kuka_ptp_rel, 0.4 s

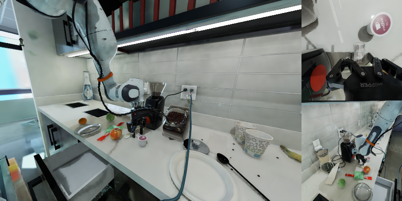R joints 1 28 -7 -128 -1 153 -80, 529 -73 10, -4 -7 -100, -97 25 2, 59. Camera 91 -410 355, 85 48 -21, 50 -86 4

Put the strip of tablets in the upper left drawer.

PTP_REL {A1 -0.13, A2 0.28, A3 0.10, A4 0.08, A5 0.05, A6 0.19, A7 0.10}
GRIP(57.9)
